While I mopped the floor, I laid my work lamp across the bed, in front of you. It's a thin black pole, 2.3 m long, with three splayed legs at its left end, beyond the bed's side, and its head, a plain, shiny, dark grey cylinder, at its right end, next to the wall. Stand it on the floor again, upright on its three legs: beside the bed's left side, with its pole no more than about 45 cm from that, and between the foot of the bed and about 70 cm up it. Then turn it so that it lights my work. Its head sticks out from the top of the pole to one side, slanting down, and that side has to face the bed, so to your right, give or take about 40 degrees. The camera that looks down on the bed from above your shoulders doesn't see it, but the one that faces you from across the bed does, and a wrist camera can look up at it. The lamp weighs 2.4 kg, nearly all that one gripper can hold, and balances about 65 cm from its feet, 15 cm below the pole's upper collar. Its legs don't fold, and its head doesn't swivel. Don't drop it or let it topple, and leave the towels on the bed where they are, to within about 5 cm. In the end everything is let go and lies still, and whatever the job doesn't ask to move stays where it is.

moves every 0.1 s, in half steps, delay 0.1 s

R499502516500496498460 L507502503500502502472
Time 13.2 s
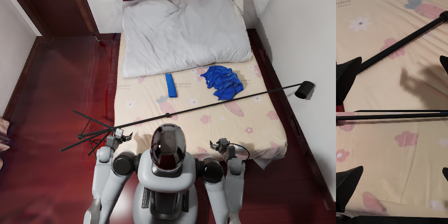C562 R592817363484561578598500520099e580770218 L427816380528555579594502465099e414773231

R496506533499492494460 L514502508501502506472
R494508554499486492460 L523500514502504510480
R492510567498482490475e609510564 L532500519502506512494e463496519
R497508549499488492487e590492547 L525500514501504508500e462490515
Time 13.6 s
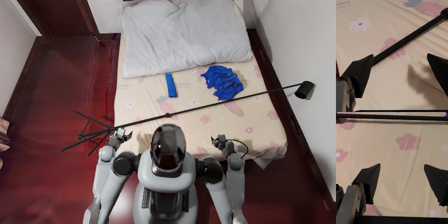C562 R591818369482562576597497525059e587772222 L428816381526556578593506465072e413774232

R494512546497486492494 L528502509499504508500
R492516558497482492500 L531504513500504510500
R495514572498480488500 L538500519502506512500
R498512545497488492500e571480556 L525500514501504508500e464498525
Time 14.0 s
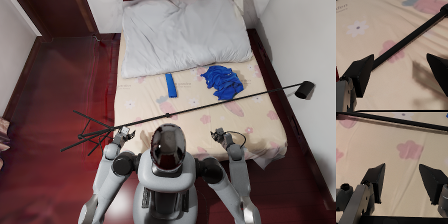C562 R589820383477564573592490538046e607772237 L434817384523558578591514462070e405774237

R496510545497488492500e574468562 L527498513501506508500e459494530
R494518556496482489500 L531504517500506512500
R496516566498480488500 L536502518500506512500
R496518566498480488500 L540500519502508512500
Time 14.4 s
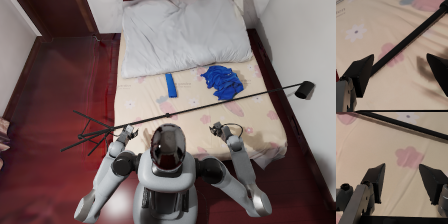C562 R588822394474567569586484548046e622768252 L439818387521560577589521459070e398775244

R496520568496478487500e571446609 L540502521503508514500e456514559
R498518557496480489500e561442599 L536502520502506512500e458510558
R502520557496480487500 L538502519500506512500
R495526562496476487500 L543502523501506516500
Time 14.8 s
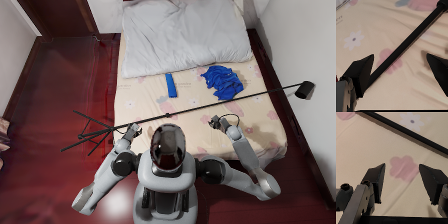C562 R587825407469571563576478561046e634761272 L446819391519561577585530456070e390776256

R500516555498482488500 L535502516501508514500
R500518555496482489500 L535506514501508514500
R493522562496476487500e489528587 L543506523501508516500
R497512549499484492500 L530504519503508514500e465460632
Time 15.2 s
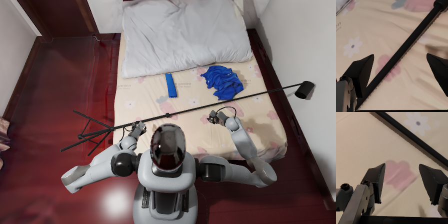C562 R586829418467576556563473573046e635764288 L454820395516562577580538453070e372767284

R498516547498482490500 L528502521503506516500e486470626
R496526556495474485500 L541508523501506518500
R496524566495472485500 L547504534502510524500e520464687
R499524563497472482500 L548506538503510528500e537448705
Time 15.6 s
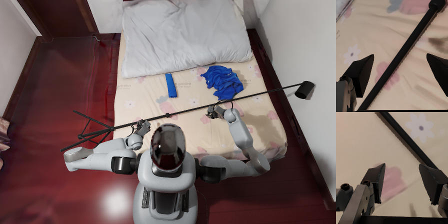C562 R585833427465580549549470582046e632767302 L461821398513563576575544451070e369762308

R500528557497472482500 L552504541503512530500e557448701
R495530552495472483500 L553502545506512531500e574446692
R498530545495472483500 L549500546508512531500e583448666
R498530543495472485500 L546500542507510525500
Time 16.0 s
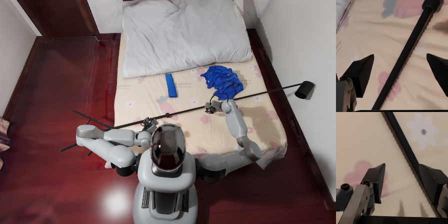C562 R583839439467586539523467592046e625769321 L472823404507564576562557446070e380755345

R501532536495472483500 L543506535502508522500
R502532532495472483500 L545506535502508522500e588458594
R501518518496486491500 L525498526504504511500
R504518513496488491500 L522500522504504509500
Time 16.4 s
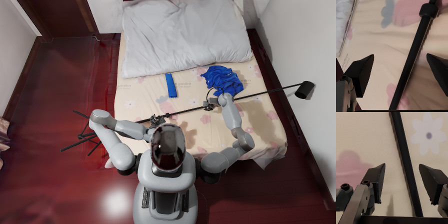C562 R583844445469590530501468595046e618769334 L481824410502565576550566443070e395748365

R504520511496482489500 L524506518501504514500e557474545
R494518513496482491500 L530502521503504514500e566464549
R501512508499492494500 L515496518503502508500
R503512506499492494500 L510500512501502506500
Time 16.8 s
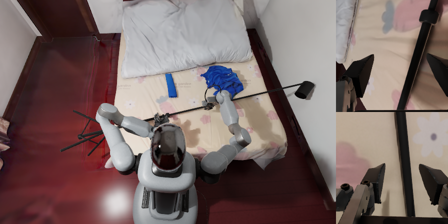C562 R582847448473593525488471595046e614767341 L487825414499563577542570443070e407743374

R501512504497490494500 L512502510501502506500e541466525
R497510505497492494500 L516502511501502506500e550454530
R501508504499494494500 L510498512501502506500
R500506502499494496500 L506500509501502506500
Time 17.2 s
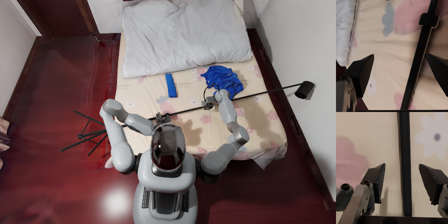C562 R583849449475594523481473594046e612767344 L489825415498563577539572442070e414737378

R500506502500494498500 L507502507e540464517
R500506502499494496500e498486513 L509500506501502504500e549452522
R500508502499494496500e498484513 L510496512503502506500
R502504502499494496500 L505500507
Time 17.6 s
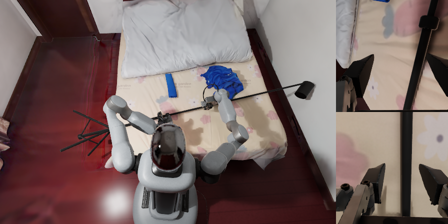C562 R582851449476595521477473593046e611766345 L491825416497563578536573442070e421731381

R502504500 L503500504e524474508
Le519474507
L501496504
hold
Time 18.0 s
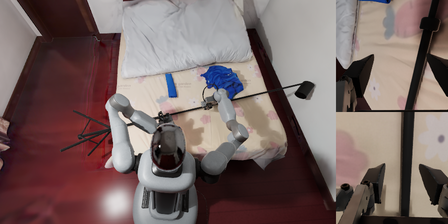C562 R583851449477595521475474593046e611765346 L492825417497562578535574442070e425728383

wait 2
R500502502500500500491
R499504504500500500491
R499506506500500500493
R497508509
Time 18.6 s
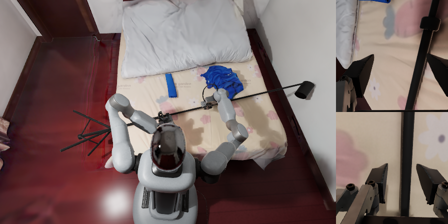C562 R583852450477595520474474593038e610765347 L492825417497562578535574442070e425728383

R499508506
R499508506
R501508506
R499508504
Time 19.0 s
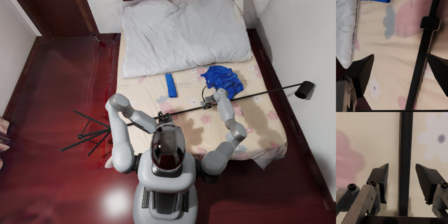C562 R582853451477595520474474593037e609765348 L492825417497562578535574442070e425728383

R501508504
R499508504
R499510504
R499510504
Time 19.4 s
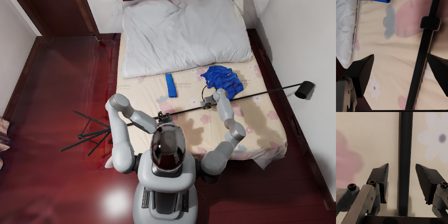C562 R582855452477595520474474593037e607765349 L492825417497562578535574442070e425728383

R500510502
R500508502
R500510502
R500510502
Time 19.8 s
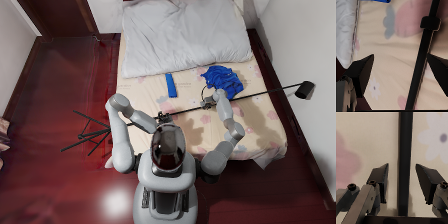C562 R582857452477595520474474593037e606766350 L492825417497562578535574442070e425728383

R500510502
R500510502
R498512502
R500512502
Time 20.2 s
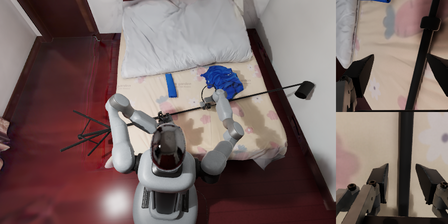C562 R582858453477595520474474593037e605766350 L492825417497562578535574442070e425728383

R500510500
R500510500
R498512502
R498512500
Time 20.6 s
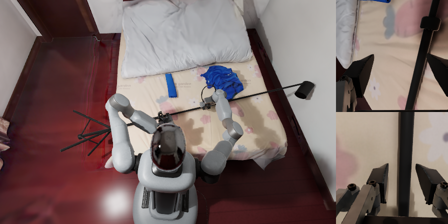C562 R582860453477595521474474593037e604766351 L492825417497562578535574442070e425728383

R500512500
R500512502
R500512500
R500512500
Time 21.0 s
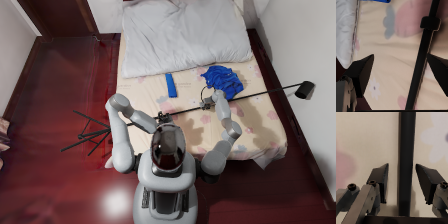C562 R582862454477595521474474593037e603767352 L492825417497562578535574442070e425728383

R500508500
R500504500
hold
hold
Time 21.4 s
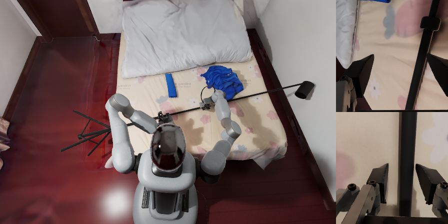C562 R582863454477595520474474593037e602767352 L492825417497562578535574442070e425728383

hold
R498502500500500500463
R498502500500500500463
R500502498498500500474 Le532462506
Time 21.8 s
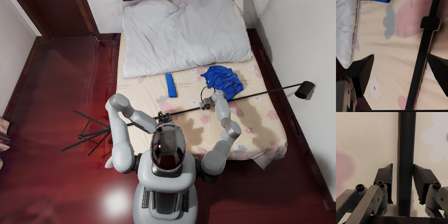C562 R581863454477595521475473593022e602767352 L492825417497562578535574442070e425727383

R501502496498500500484 Le542448509
R501502496500500500484 L501494506
R501502496500500500484 L496500501
R502496498 Le533460502
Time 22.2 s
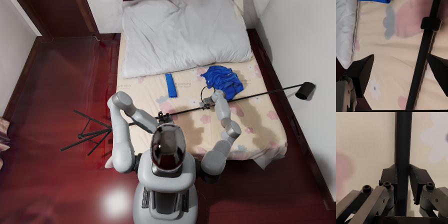C562 R581863454477595521475474593017e602767352 L492825417497562578535574442070e429723383

R502488498500500498490 Le543452502
R500474500501500496490 L501496504
R499462504503500495490 L496500501
R494442513505500495490
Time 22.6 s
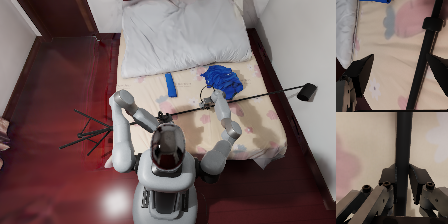C562 R582862452479596519474476594017e604767351 L492825417497562578535574442070e433718384

R493432516507500495490 Le522474500
R489416520509498492490 Le522476500
R489408520509498492490 L500496502
R489404520509498492490
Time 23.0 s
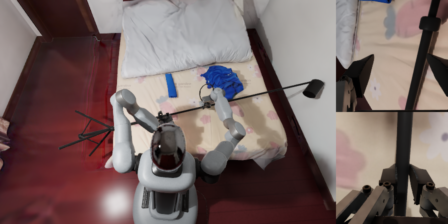C562 R582852451485597519473477594017e608764349 L492825418497562578535574442070e435716384

R489406518509498492490
R489408516510498490490
R486408515510500490490
R486408515508500490490 L500498500
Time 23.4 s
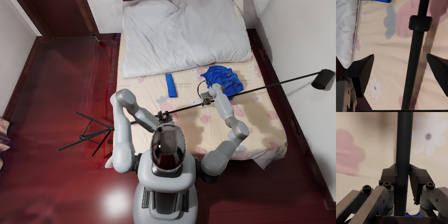C562 R580838451491597521471477593017e611759349 L491825418497562578535574442070e436715384

R486412515509498492490e514452510
R491434516509498494490e514454508
R494444513507498495490
R496450511505500495490 L500498502
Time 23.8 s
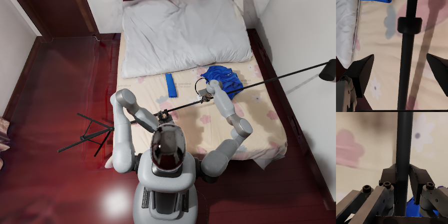C562 R577826451496597523470477592017e613753350 L491824418497562578535574442070e436715384

R496448511505500495490
R497458517508500497490e509464504
R499462516508500499490e511460504
R503464514508500497490
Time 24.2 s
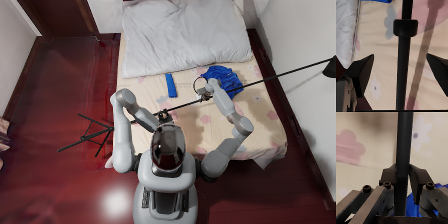C562 R575822451498597523469477592017e614749351 L491824418497562578535574442070e436715384

R511464514505502495490
R511466514506502497490
R511468514506502497490e508464501
R511468514508502497490e511458502
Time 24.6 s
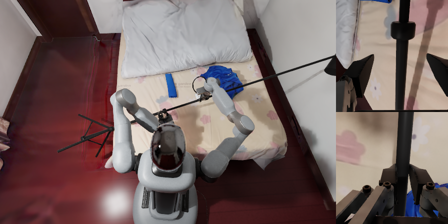C562 R574819450499597523468478592017e614746352 L491824418497562578535574442070e436715384

R511466514508502497490
R511468514506502497490
R513474514
R511476516506502499490e506476501
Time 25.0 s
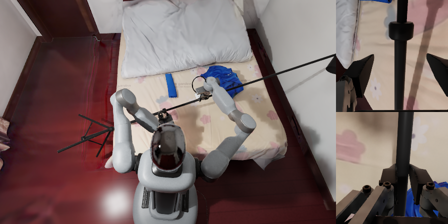C562 R574817450500597524468477592017e615742352 L491824418497562578535574442070e436715384

R511478516506502499490e506476499
R513478516506502499490
R513480516506502499490
R513478516506502499490
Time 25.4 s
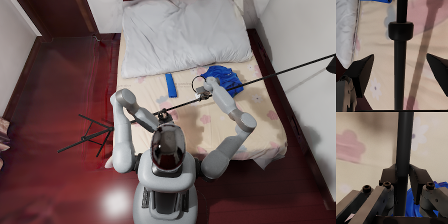C562 R574817450500597524468478592017e615740353 L491824418497562578535574442070e436715384

R513478516506502499490
R513478516506502499490
R513478516506502499490
R513478516506502499490 L495508507500500500480
R513478516506502499490 L492516512500500500480
R513478516506502499490 L486530523500500500486
R513478516506502499490 L483538531
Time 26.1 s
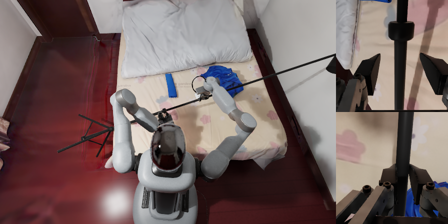C562 R574817450500597524468478592017e615740353 L491826420497563578535574442053e435716384

R513478516506502499490 L481542540
R513478516506502499490 L485540541
R513478516506502499490 L489526528e484528501
R513478516506502499490 L492520524e482528499
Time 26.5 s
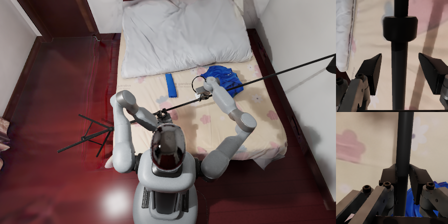C562 R574817450500597524468478592017e615740353 L488834427497563578535574442051e434720384

R513478516506502499490 L496522521500498498500
R513478516506502499490 L498520523
R513478516506502499490 L498516521
R513478516506502499490 L497514515
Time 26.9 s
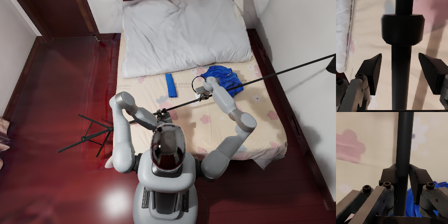C562 R574817450500597524468478592017e615740353 L488837431497563578536573442051e432723384

R513478516506502499490 L498512511
R513478516506502499490 L500510510e492516499
R513478516506502499490 L502510510e492516499
R513478516506502499490 L497510509
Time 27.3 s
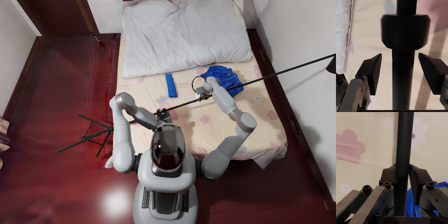C562 R574817450500597524468478592017e615740353 L487839433497563578535574442051e432725384

R513478516506502499490 L499510508
R513478516506502499490 L499508508
R513478516506502499490 L501506504
R513478516506502499490
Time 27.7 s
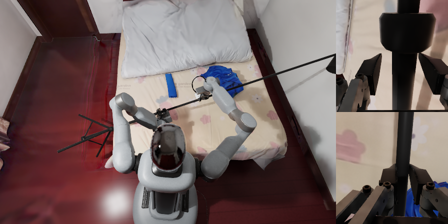C562 R574817450500597524468478592017e615740353 L487841435497563578536573442051e431727384

R513478516506502499490 L502502498
R513478516506502499490 L502502498
R513478516506502499490
R513478516506502499490
R513478516506502499490
R513478516506502499490
R513478516506502499490 L502500500500500498460
R513478516506502499490 L502500500500500498460
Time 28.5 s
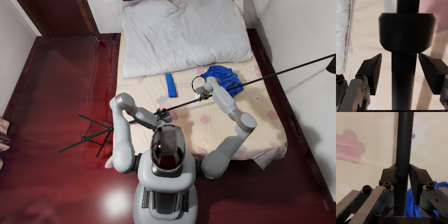C562 R574817450500597524468478592017e615740353 L487841435497563578536573442045e432727384

R513478516506502499490 L500500498500500500461
R513480516506502499490 L498498500502500500476
R513480516506502499490 L498498500502500500476
R513480516506502499490 L498500500500500500476
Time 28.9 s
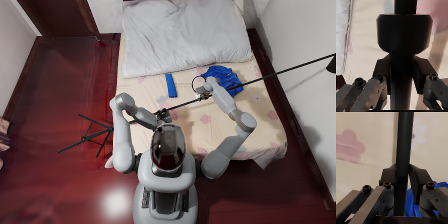C562 R574816450500597524467477592017e615739353 L487841435498562578536573442025e432727384

R513480516506502499490
R513480516506502499490
R513480516506502499490
R513480516506502499490
R513480516506502499490
R513480516506502499490
R513480516506502499490
R513480516506502499490
R513480516506502499540
R513480516506502499540
R508484513504502499540
R496498503502500500534 L508488509
